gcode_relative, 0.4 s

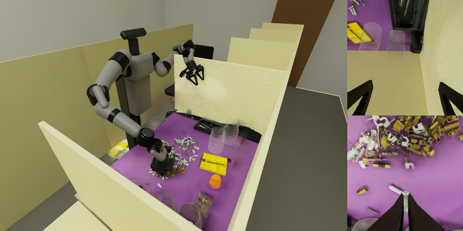R 458 -358 61, 2 0 -100, 93 38 2, 5. L 360 172 343, 57 3 -82, -2 100 3, 89. Camera 785 -761 769, -46 69 -56, 83 56 0

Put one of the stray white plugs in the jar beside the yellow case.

T1 G91 G1 X1.8 Y11.6 Z10.2 A0.5 B-0.9 C0.3 S0.0
